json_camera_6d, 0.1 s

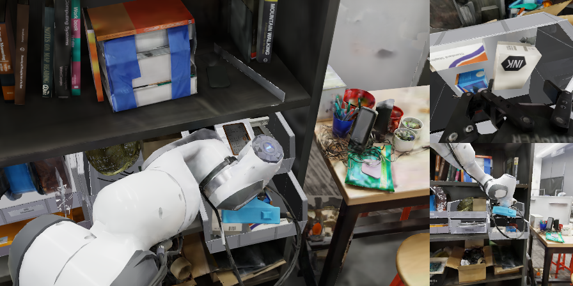R 38 163 1179, -20 45 87, -98 -6 -19, 88. Camera 1013, 0 -74 -67
{"arm": {"position": [0.038, 0.163, 1.179], "rotation": [0.034, 0.890, -0.454, -0.979, -0.062, -0.194], "gripper": 0.088}}

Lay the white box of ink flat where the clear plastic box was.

{"arm": {"position": [0.036, 0.166, 1.196], "rotation": [-0.003, 0.890, -0.455, -0.974, -0.106, -0.201], "gripper": 0.088}}
